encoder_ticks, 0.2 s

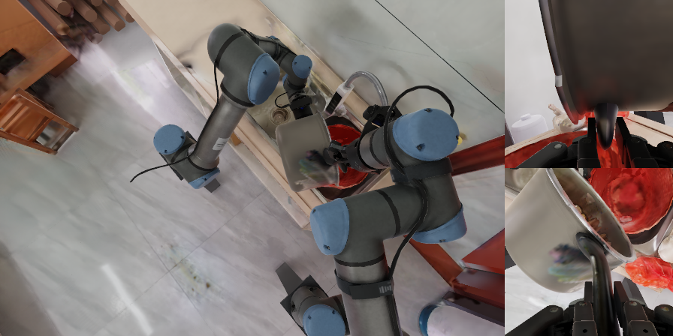R joints -26 -82 -82 -99 92 38, 310 -55 1168, 4 13 -99, 42 -90 -10, 21. L joints -87 -132 -96 -140 29 -160, 425 58 833, -43 -90 7, -88 40 -24, 20. Camera 27 -29 1819, 14 17 -97, 76 -65 0
1751,1120,1119,923,3091,2484,21,1063,552,955,450,2377,230,20

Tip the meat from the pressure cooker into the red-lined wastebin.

1736,1114,1124,921,3105,2477,0,1062,549,956,446,2383,226,0
